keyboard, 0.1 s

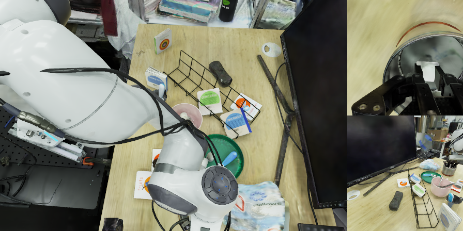R 74 752 35, -4 99 -10, 83 9 55, 22. Camera 797, 0 89 46, 100 0 0

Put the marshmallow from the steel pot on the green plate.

> r6 w1 x22
